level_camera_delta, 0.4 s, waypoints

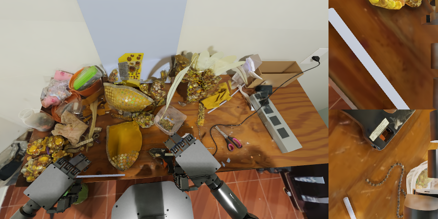R 96 551 80, -20 97 16, 16 19 -97, 24, tips -60 -74 131, -63 -103 127, -39 -120 127, -6 -90 65. L -273 660 21, 14 99 9, 16 -11 98, 27, tips -58 90 121, -59 121 118, -35 144 124, -11 105 32. Camera 674, 8 90 44, 100 -9 0

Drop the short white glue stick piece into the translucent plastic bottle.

R500500500500500500502t500500500i500501499m500500500r500500500 L499448500500500500544t499483515i488528511m486531506r500500500
